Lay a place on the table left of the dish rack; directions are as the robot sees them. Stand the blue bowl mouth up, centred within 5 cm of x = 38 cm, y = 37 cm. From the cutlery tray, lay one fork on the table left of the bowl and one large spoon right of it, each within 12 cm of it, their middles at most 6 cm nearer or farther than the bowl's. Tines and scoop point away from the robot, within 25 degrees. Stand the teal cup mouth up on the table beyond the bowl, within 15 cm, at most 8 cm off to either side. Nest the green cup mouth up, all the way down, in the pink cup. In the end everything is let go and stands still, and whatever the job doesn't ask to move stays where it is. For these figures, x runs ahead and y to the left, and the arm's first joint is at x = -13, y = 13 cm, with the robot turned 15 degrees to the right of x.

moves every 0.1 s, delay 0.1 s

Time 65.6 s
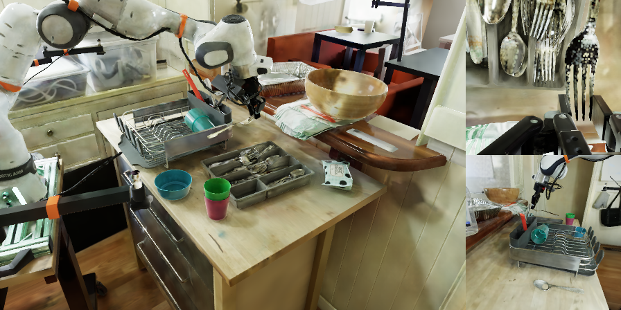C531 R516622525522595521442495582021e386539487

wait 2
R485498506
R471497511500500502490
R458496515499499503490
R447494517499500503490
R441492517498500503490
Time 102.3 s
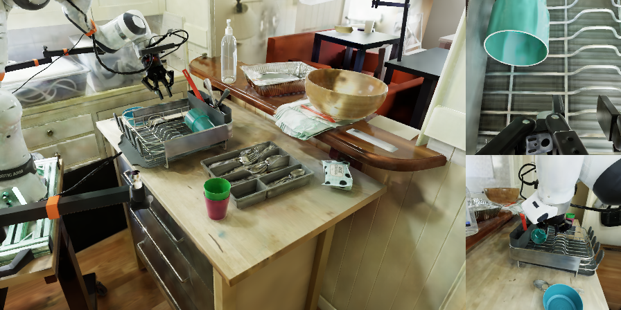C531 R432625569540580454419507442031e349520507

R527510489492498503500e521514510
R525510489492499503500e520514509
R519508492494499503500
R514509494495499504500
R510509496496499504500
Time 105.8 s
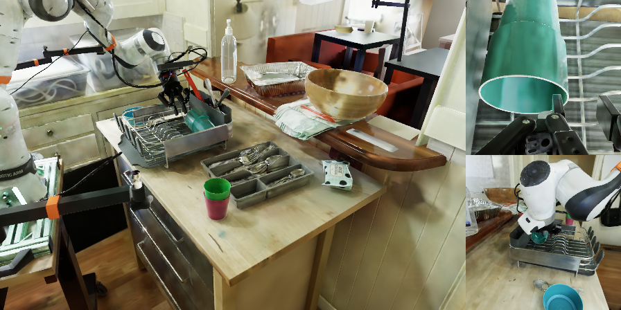C531 R447638557535575444417497444031e360528512

R517519491500501496500
R516517491500500495500
R512512495500500495500
R509508498500500495500
R506504500500500496500
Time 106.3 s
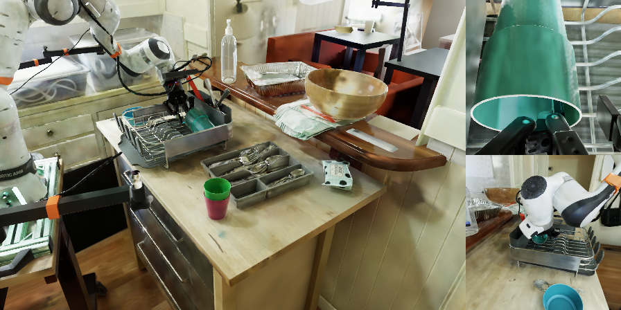C531 R450644553535574443417497444031e362530513

R505502501500500496500
R505501501501500496500
R505501501501500496500
R504501500500500496470
R502502499500500498470
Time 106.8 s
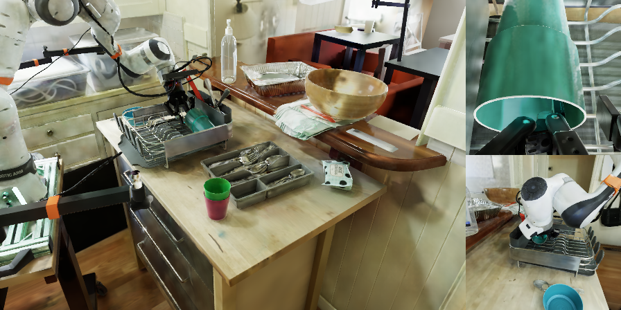C531 R451644554537574443417499444027e363530513

R501502499500500499473
R499501500500500499483
R499500500500500499493
R499500499500499500494
R499499499500499500494
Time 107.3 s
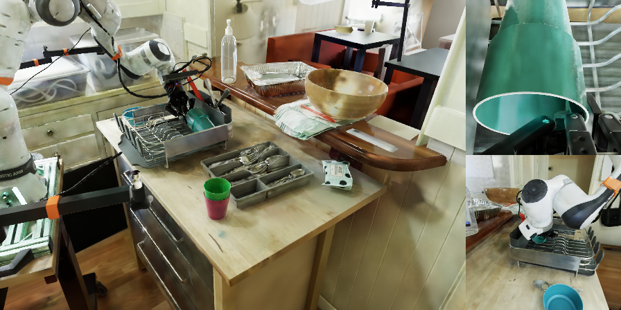C531 R452645554538573443417500445007e363530513

hold
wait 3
R497487498
R496475497
R494461496
R492450495
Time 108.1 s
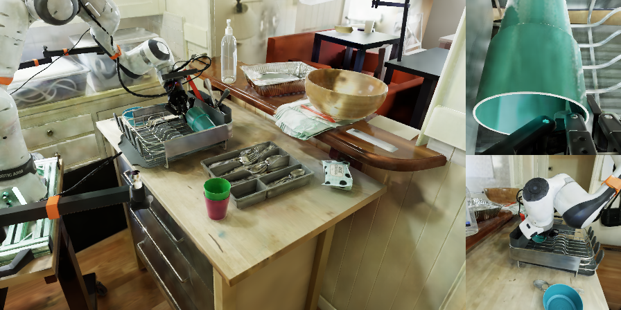C531 R452642554539573445417502444007e361529512

R489444492
R486443491498501503494
R485449492498501503494
R485456493498501504494
R486472494498501504494
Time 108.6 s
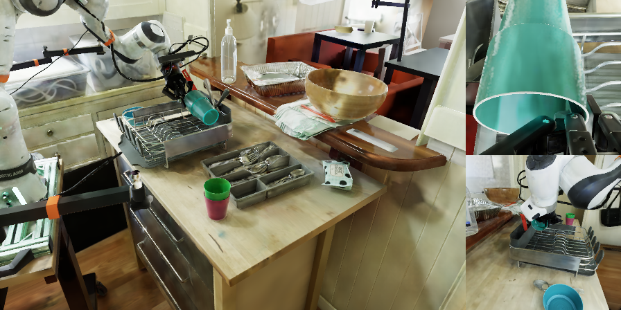C531 R452625553541573445417504444007e356523507

R487485495498501504494
R489493496497501504494
R490497497497501505494
R491497498498501504494
R491496498498501504494
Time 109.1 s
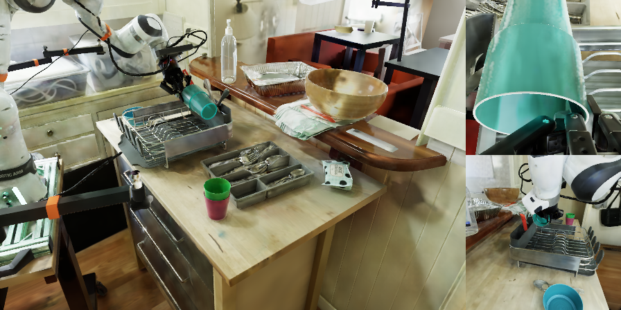C531 R450621551540573445417503444007e354521505

R493496499498501503494
R496496500
R500496501
R502497501
R503499501
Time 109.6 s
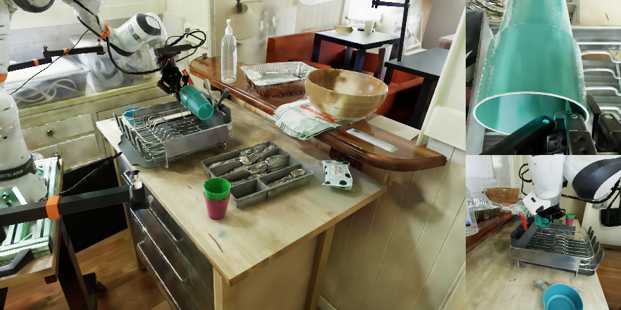C531 R448619551538573443417500444007e353521505

R503500501
R502501500
R502502500
R501502501
R501502501
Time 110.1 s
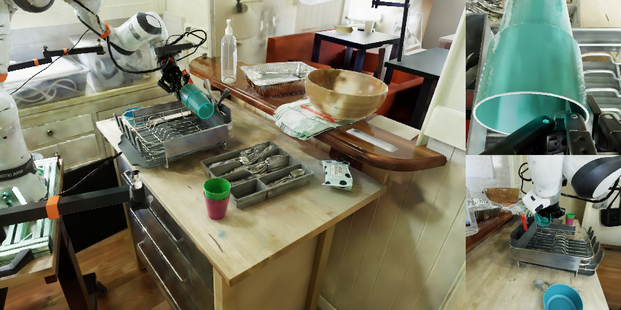C531 R448619551538573443417500445007e353521504

R501502501
R501502501
R501502501
R501502501
hold
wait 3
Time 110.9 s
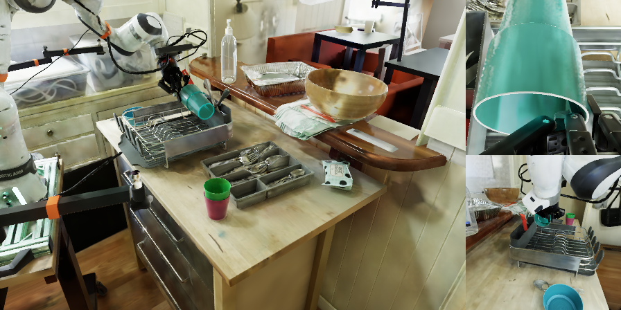C531 R448620551538573443417500444007e353521505

hold
R491496511505501502494
R482492522510502504494
R474488531514503505494
R470483535516503505494
R469481535517502505494
R478485524513501503494
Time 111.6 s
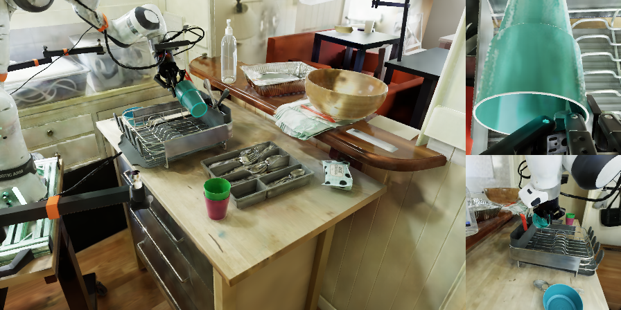C531 R440617562530583453414502449007e352520504

R478486524514501503494
R477488526515502504494
R473488531517503504494
R479489523513502503494
R478488524513502503494
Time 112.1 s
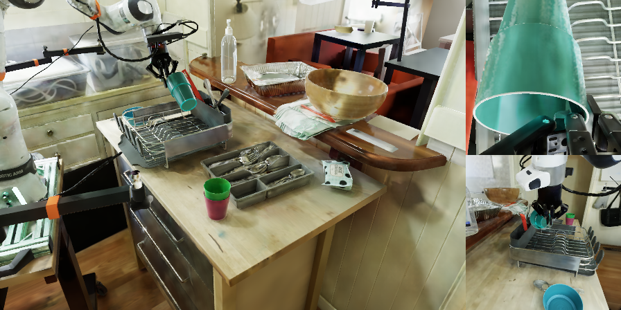C531 R430613573523591466413505452007e348517501

R476487526515503503494
R473487531517503504494
R479489522513503502494
R478488522513503502494
R476489524515504503494
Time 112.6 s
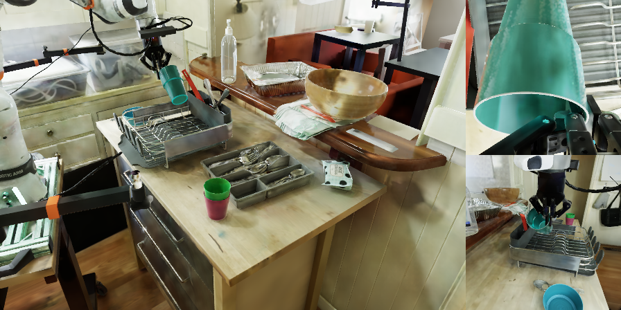C531 R422608584517597481411506455007e346516499

R472488529517505504494
R470489531520506505494
R469490531522507505494
R476494520517506503494
R479497515518506504494
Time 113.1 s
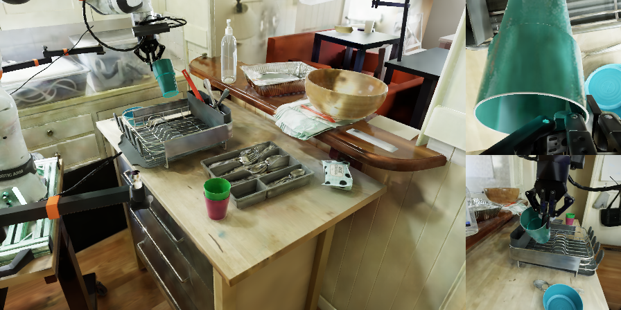C531 R412604599507600503408508461007e343514497

R480499515521507505494
R483503515524507506494
R486506512525507507494
R491510506525507507494
R495513502525507506494
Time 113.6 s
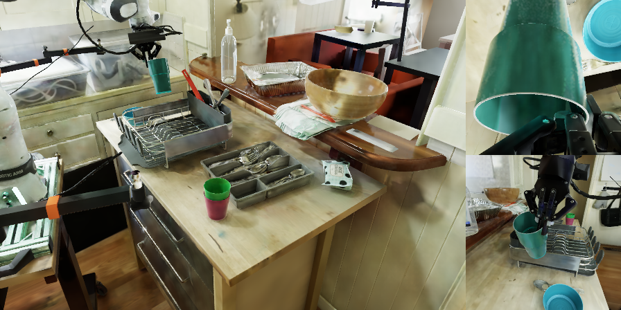C531 R406605609497595532405507471007e341513494

R498521501525507506494
R499527501524507505494
R498535504518506503494
R498541508512505501494
R498546513508504500494
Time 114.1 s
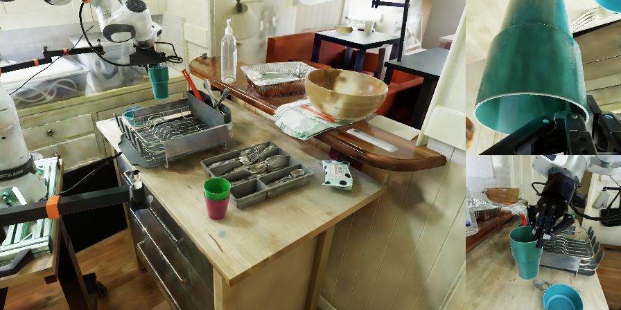C531 R404613614490580559402503479007e342513495

R499537510505503499494
R500535510502502498494
R502531510500502498494
R503527512500502497494
R504521510500502497494
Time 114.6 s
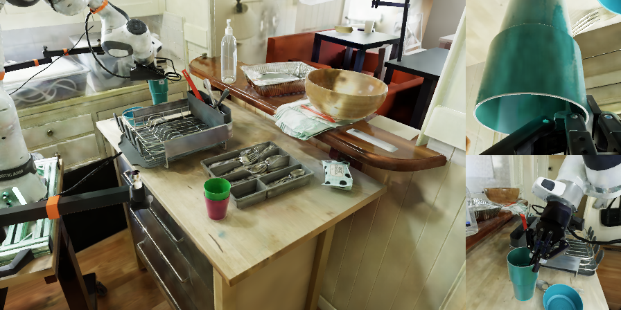C531 R402626619490578562402502481007e347517501

R504520508500501497494
R504518505
R505517503
R505514502500502497494
R505512500500502497494
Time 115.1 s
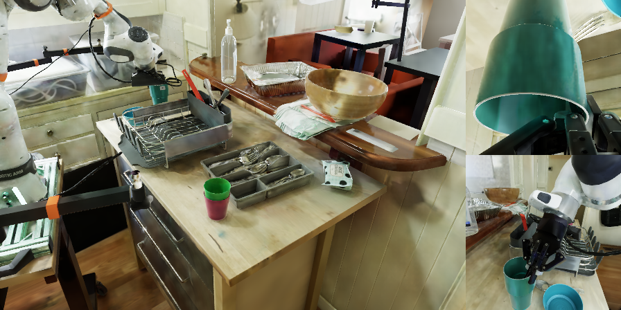C531 R401631622490578562402503481007e350519505

R505512499500502497494
R504512498499501497494
R505513497499501497494
R505512497499501497494
R505509497499502497494
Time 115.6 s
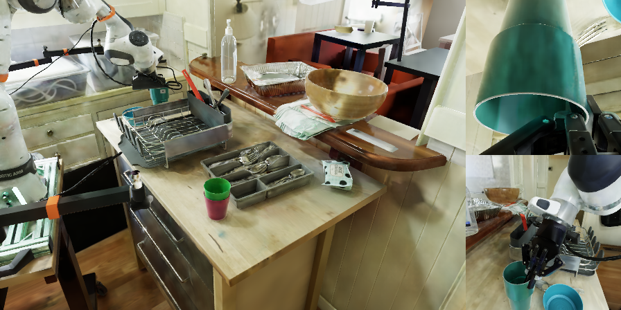C531 R401635623490578562402503481007e351521507

R505506497500502497494
R505504497500502497494
R504503497500501497494
R505503496499501497494
R503503496
